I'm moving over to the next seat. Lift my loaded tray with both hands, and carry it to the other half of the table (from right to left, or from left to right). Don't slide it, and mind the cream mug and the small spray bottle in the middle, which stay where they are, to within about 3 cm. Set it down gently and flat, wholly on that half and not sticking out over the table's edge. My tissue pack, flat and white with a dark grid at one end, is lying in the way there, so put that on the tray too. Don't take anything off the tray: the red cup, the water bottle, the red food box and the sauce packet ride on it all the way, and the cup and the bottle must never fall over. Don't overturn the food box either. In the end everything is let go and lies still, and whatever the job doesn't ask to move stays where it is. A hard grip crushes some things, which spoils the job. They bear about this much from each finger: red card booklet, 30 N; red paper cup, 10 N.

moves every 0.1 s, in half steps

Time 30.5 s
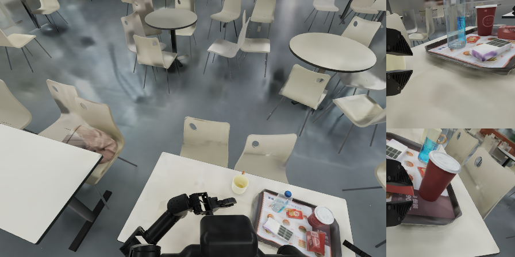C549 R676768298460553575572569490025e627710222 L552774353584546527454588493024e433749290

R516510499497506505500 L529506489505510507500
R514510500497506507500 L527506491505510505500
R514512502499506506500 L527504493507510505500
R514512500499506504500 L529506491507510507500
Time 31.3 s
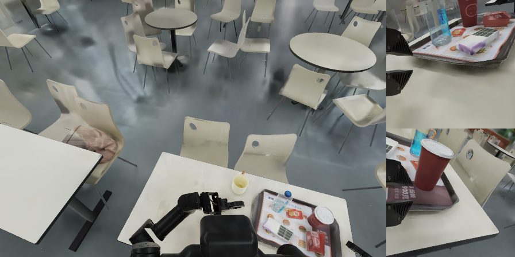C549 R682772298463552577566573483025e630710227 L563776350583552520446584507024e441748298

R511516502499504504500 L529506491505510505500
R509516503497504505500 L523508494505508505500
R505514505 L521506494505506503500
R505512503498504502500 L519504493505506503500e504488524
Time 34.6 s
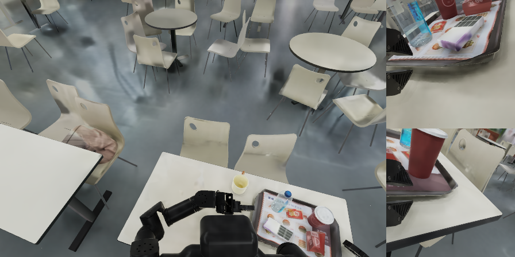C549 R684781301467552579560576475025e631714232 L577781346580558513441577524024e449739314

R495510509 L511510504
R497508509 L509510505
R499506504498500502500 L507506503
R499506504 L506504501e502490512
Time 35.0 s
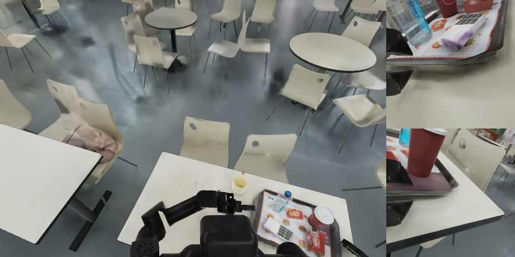C549 R684783302466552579559577475025e631715233 L579782347580558513441577524024e450739314

R497504507 L508504501e502488514
R497504509 L506506501
R497504507 L504506501
R497504507 L508504499
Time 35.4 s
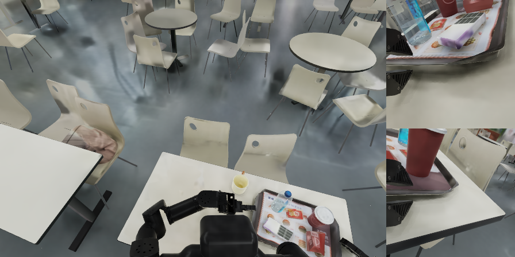C549 R683783303466552579559577475025e631715234 L580783347580558513441577524024e451738316

R497504505 L506504501
R497504505 L506502501
R497504505 L504502501
R497502505 L506502501e502490512
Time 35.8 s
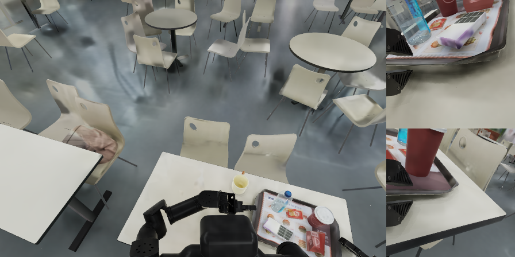C549 R683784304466552579559577475025e631716234 L581784347580558513441577524024e452738316

R499502504 L506502501e502488514
R498504502 L504504501
R498504502 L502506500
R499504504 L504504499
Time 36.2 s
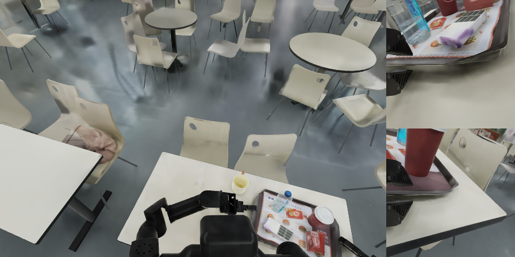C549 R682784305466552579559577475025e631716234 L581785347580558513441577524024e452736318

R499504504 L506502499
R497502505 L506502501
R498502502 L506502501
R498502502 L504502501
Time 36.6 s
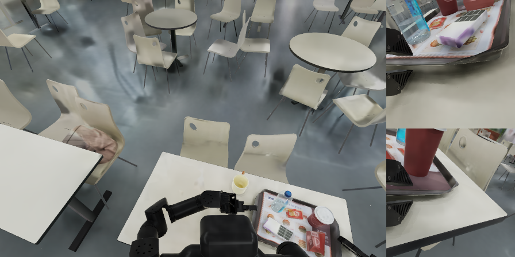C549 R682785306466552579559577475025e631716235 L582785348580558513441577524024e453736318

Le500490510
Le500490510
hold
hold
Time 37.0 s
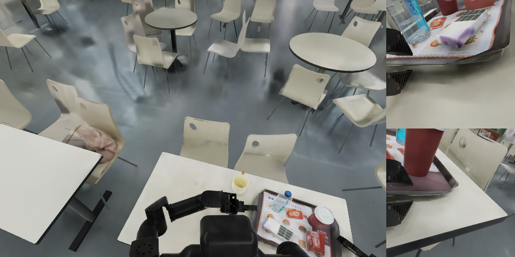C549 R682785306466552579559577475025e631716235 L583785348580558513441577524024e453735319

hold
R500502500500500500475 L502500498500500502476
R500502500500500500475 L500500498500500502476
R500500500500500500483 L502498500500500500483
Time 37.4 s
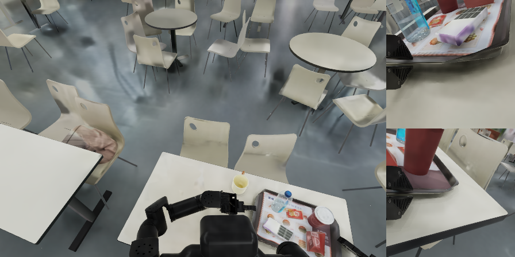C549 R682785306467552578559576474010e631717235 L582786348579559513439576524010e453735319

R498496502502500500491 L504494499500500498490
R498496502502500500491 L504494499500500498490
R498498502502500500491 L504494497500500498490
R498494502 L504492497
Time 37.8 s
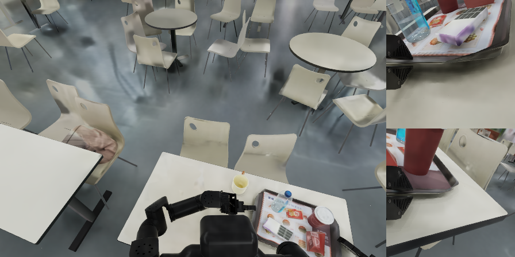C549 R682785306467552579559576475010e631717234 L582786348580559513440576524010e453735319

R498492502 L504490497
R498486502 L504484497
R498482502 L504480497
R500476502 L504474497
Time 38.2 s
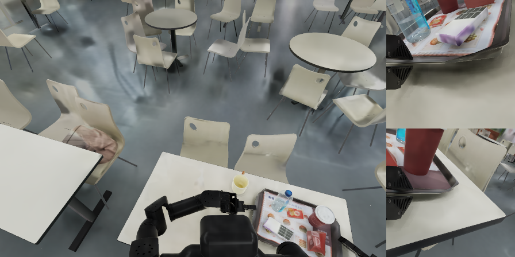C549 R682783306467552579559576474010e630716233 L582784348580559513440576524010e452735319

R498474502 L504472497
R498470502 L504468497e496486515
R498470502 L504468497e496484515
R500480502 L504480497
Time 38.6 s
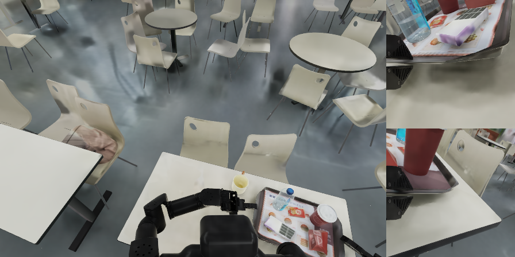C549 R682778306467552579559576475010e630715232 L582778348580559514440576524010e451733321

R498492502 L503492495
L501496496
L501496496
L503496495
L503498495
L503498495
L503498495
L503498495
L503498495
L503498495
L503498495
L503498495
R498486502 L501486496
R496474503 L500474498
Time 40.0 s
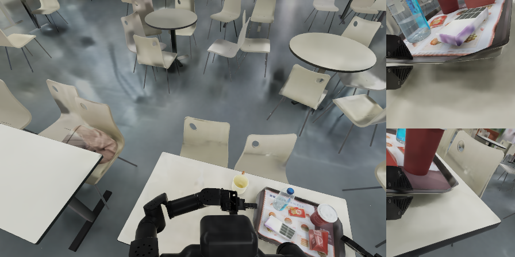C549 R682777306467552579559576474010e630714231 L582777348580559514440576524010e451732322

R497466505 L500466498
R496466503 L500466498
R496466503 L500466498
R496468503 L500468498
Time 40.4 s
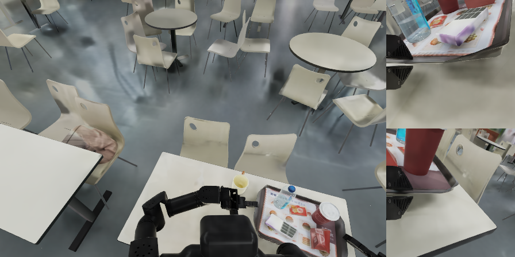C549 R681771306467552579559576474010e630713229 L581771348580559514440576524010e450731323

R493470505 L496468499
R489470506 L492468499e488484512
R489468506 L492468499e486482514
R489468506 L492468499
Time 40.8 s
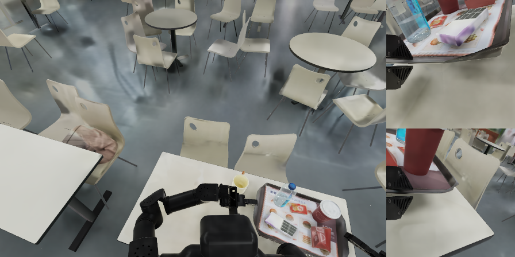C549 R680765306467552579559576474010e630712228 L580765349580559514440576524010e448728325

R489468506 L491470497
R491470508e503484491 L491472497
R487472508500498500491e502484489 L490474500
R483474507 L486474498
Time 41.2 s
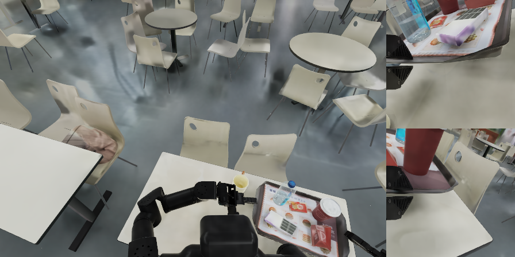C549 R677760307467552578559576474010e629710226 L577760349580559514440576523010e446727325

R482472511 L482472501
R481472509 L482474501
R482472511502498500491 L484474501502500500490
R484474511e500482486 L484476499
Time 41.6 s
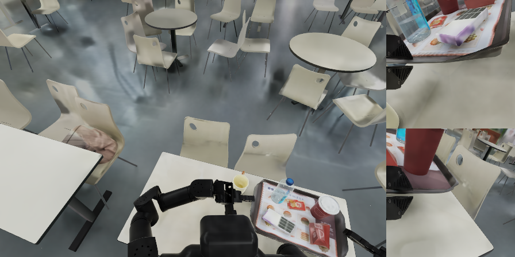C549 R674756309466552578559576475010e628710225 L574756350580559514440576523010e442725326

R480480512e499482484 L480482501
R475486508 L476486500
R471488511502496500491 L474488500500500500490
R474486512 L474486502
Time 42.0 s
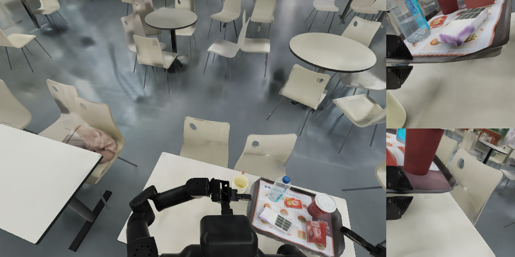C549 R669753310465552578560576476010e627709222 L569753351580559515439576523010e438724325

R474486512e496490487 L474488502
R476486512e497484484 L476490502
R473492509 L476494500500500500490
R471498511 L474498500
